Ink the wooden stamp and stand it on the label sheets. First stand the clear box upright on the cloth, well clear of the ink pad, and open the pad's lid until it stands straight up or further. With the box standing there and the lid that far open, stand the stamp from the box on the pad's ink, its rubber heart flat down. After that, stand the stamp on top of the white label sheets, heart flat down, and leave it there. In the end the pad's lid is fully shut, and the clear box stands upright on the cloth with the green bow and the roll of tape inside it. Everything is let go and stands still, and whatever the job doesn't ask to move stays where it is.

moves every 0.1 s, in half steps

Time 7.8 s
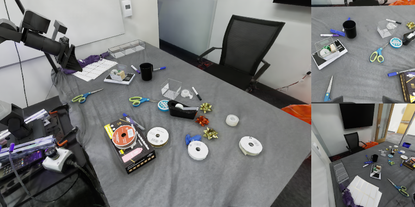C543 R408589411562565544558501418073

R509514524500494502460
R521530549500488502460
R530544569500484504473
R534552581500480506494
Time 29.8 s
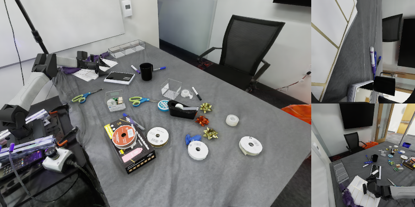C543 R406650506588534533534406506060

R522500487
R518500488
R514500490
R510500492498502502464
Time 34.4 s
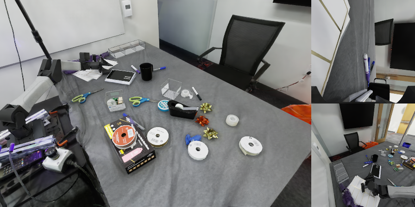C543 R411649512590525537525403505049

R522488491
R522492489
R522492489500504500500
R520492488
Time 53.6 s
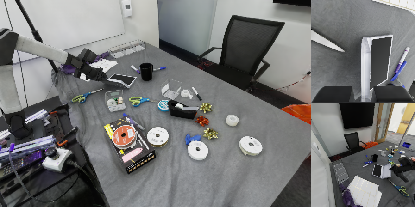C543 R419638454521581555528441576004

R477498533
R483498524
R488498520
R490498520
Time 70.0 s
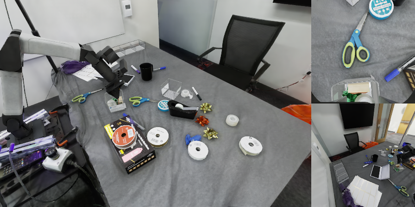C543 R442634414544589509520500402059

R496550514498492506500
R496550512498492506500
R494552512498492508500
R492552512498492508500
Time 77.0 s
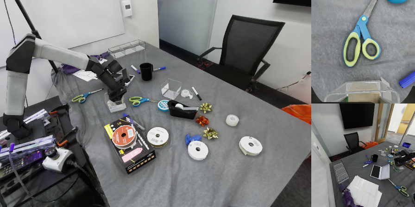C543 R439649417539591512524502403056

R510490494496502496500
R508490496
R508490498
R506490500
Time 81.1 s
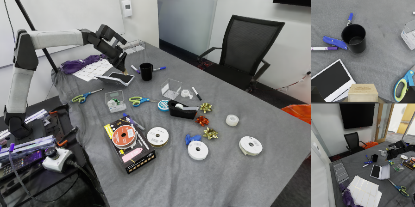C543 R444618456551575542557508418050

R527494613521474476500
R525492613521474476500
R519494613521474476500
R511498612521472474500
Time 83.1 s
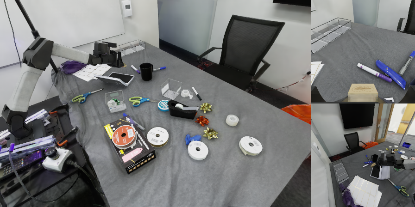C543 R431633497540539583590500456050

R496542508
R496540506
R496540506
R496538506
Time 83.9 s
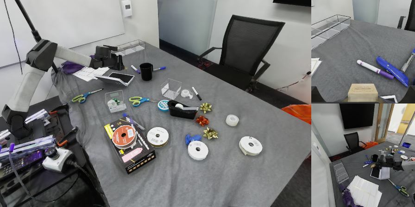C543 R431639498540539583590500456050

R494520506
R494520506
R494520504
R496516502
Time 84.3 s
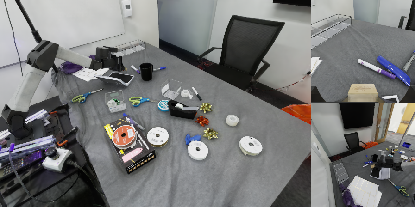C543 R431640498540538583590500457050

R498506500
R502496500
R502492502
R502494500
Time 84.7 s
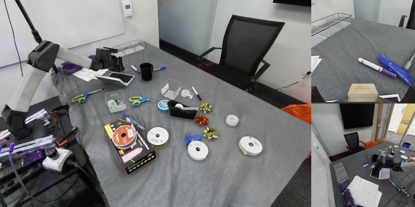C543 R430642498540539583590500457050

R502494500
R502494500
R502496500
R502496500
R502496500
R502496500
R500502498
R498510494
R496516490
R494520484
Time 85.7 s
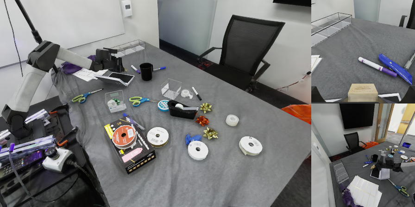C543 R430643498540538583590500457050

R492518482
R494512482
R494504482
R494496482506500496500
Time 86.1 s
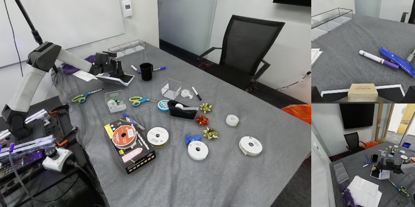C543 R428648495539539583590500457050

R491500476496500502500
R491504472488500508500
R493506474486500508500
R491512472478502511500
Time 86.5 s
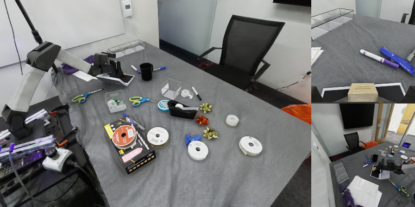C543 R427648494539539584591499458050

R491516470472502515500
R491518468468502517500
R491524466466502517500
R487530462464504519500
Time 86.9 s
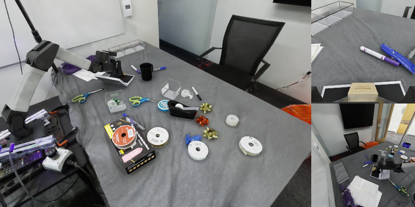C543 R427648494537547581591500459050

R487532462468504517500
R487536464462504519500
R487538464455504521500
R487538464462504519500
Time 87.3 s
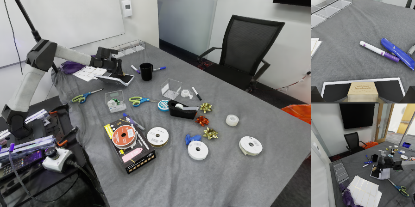C543 R427647492534556576591500459050

R489542466470504515500
R487544468478504511524
R489540472482504510524
R491536476484502508515
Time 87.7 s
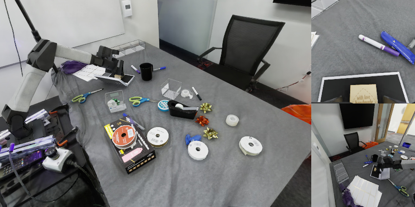C543 R426649490532563571591500458075

R494530482488502506500
R496522486492502504500
R500510494
hold
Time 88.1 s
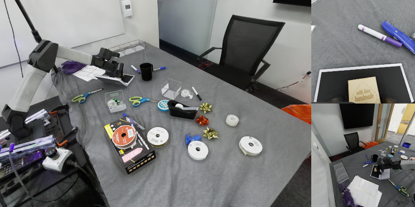C543 R425653488531568567590500457074

R504492504
R504492504
R504492504
R504492504
R504492504
R502492504
R502494504
R502494504
R504494504
R502494504
R502494504
R502494504
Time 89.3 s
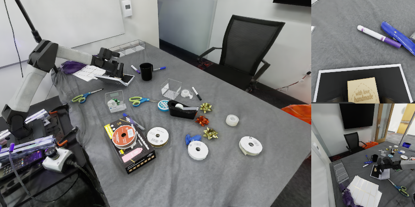C543 R425653488532567567590500457074

R502496502
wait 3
R500498504494492504500
R502496508488484506500
R500500510482476508500
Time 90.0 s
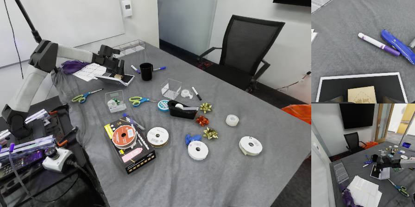C543 R428647492531565569592498460074

R488520498474472511500
R479546477472478515500
R473562465474486517500
R471564459476492515495
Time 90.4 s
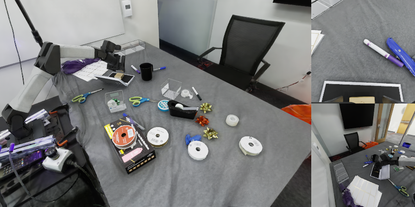C543 R428645495525568569595497469074

R479554465482496514495
R485542474486498510492
R489536478488498510492
R490534480490498508492
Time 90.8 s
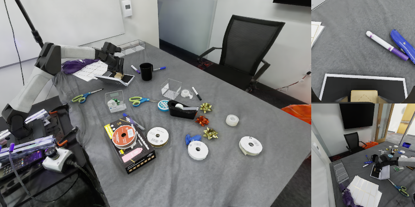C543 R426649492521573565595499470057

R494524486494498506492
R498510494498500502492
R500498500500500500492
R500498500500500498492
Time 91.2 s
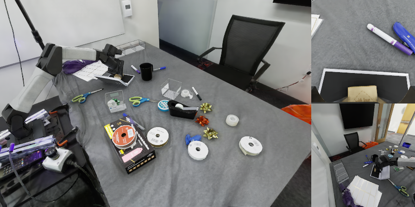C543 R426652490519575564596500471050

R500496500500500498495
R500498502500500498495
R500498500500500500495
R500498500500500500506
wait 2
R496470502
R494440504
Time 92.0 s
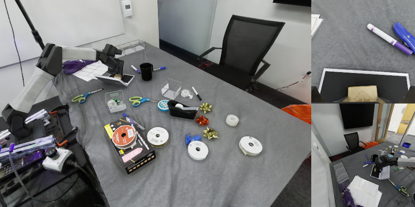C543 R425652490519575563596501471050

R472430517500502500500
R453422533504504498500
R433432546506506496500
R415436556508506496500
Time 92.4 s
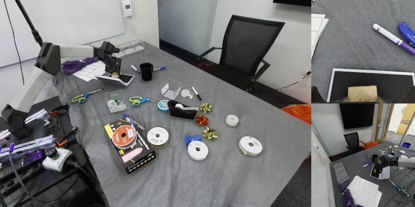C543 R419649492518577561596501471050

R411442558508508496500
R441448545510510496500
R451450543512512496500
R451452545512514494500
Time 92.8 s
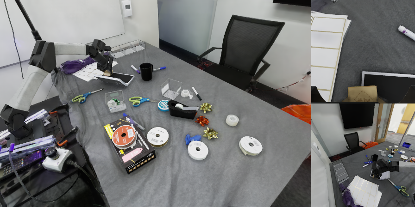C543 R405649498516579560596501472050

R445446551512516494500
R455442549514512494500
R443442557516510494500
R440442561516510494500
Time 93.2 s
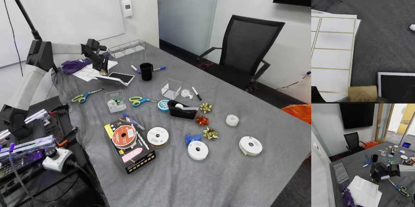C543 R395650503520579558595500468050

R438442565516514494500
R453444557516512494500
R447460553512512498500
R441482545506512500500
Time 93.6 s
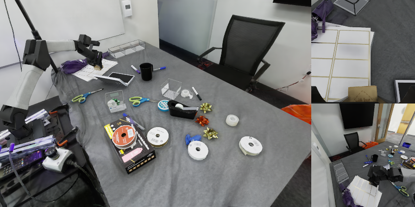C543 R385643511523575562594500466050

R433492546504514500500
R445500535502512500500
R443514529500510502500
R451522523500510502500
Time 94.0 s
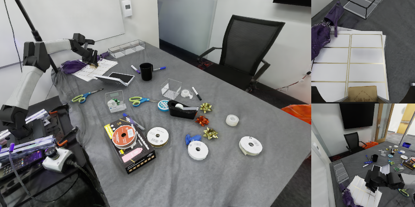C543 R375643517525575562593499464050

R463520521500510502500
R480526514502510502500
R490524512502508500500
R494524510504506500500
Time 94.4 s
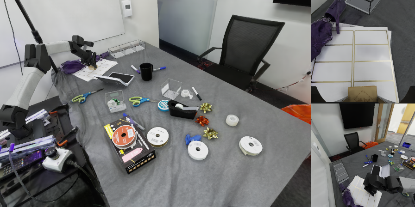C543 R372647518526576560592499461050

R496526512504506500500
R494528512504504500500
R494522512504504500500
R492520512506502500500
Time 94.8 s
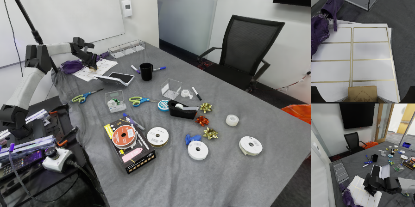C543 R372650517526576559592499460050

R492520514506502500500
R492522514506502500500
R494512518508502500500
R494508516508502500500
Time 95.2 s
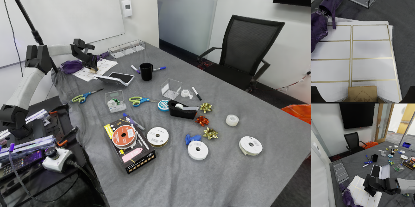C543 R372652517526576559592499460050

R494508514506502500500
R492506512506502500500
R492504514506502500500
R494504512506502500524
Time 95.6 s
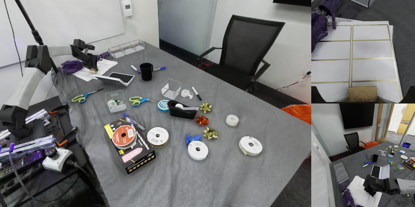C543 R372653518527576560592499460053

R494502512504502500524
R496504508504502500517
R498504502
hold
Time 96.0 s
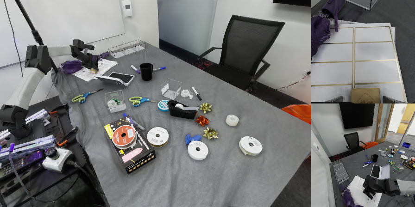C543 R371653519527574561591500460075

hold
hold
hold
hold
hold
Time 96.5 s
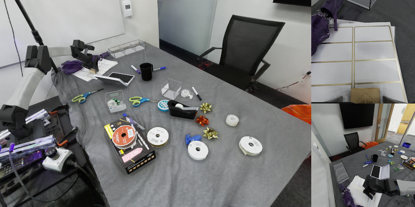C543 R371654519527574561591500459074

hold
R502496500
R502496500
R502496500
R502496500
R502496500
R500494502
R500494502
R500494502
R502494502
R496468490
R489442478
R487420460
R489394456506502498500
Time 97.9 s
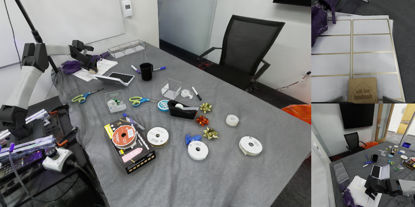C543 R370652513527577558591499459074

R497402444512502496500
R506426436516504494500
R510456434518504494500
R516474438518506492460
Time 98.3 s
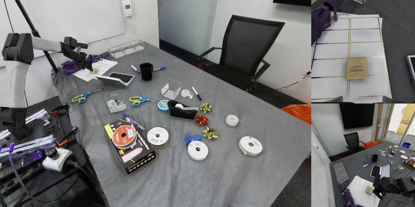C543 R369643502528576559591499459074

R523476441520506492460
R532468439524508491460
R529458469524506491460
R527452473526504491482
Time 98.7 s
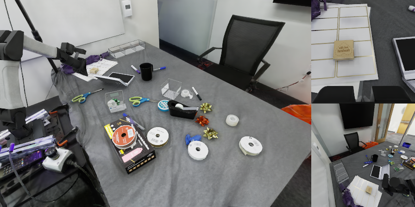C543 R371645487531573561589499455002

R525454469526504489500
R524466439522504489500
R521470459516502490500
R525468461518504490500
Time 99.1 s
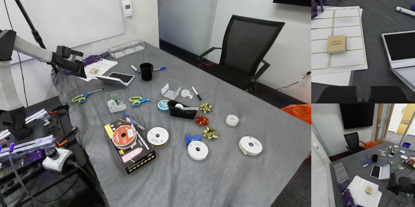C543 R373644477534569564588499453000

R525466457520504490500
R524472431518504490500
R521472455516502490500
R527470463518502490500
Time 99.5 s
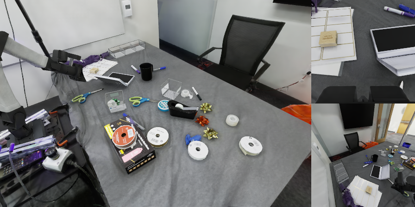C543 R375643466538565566587499450000

R529472459518500490500
R531478445516502490500
R551478449516502492500
R567478466516500492500
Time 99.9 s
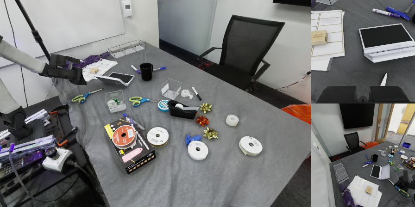C543 R380643457542561567585499447000

R569478476516498492500
R572482482514494492500
R570484488512492492500
R578484492512492492500
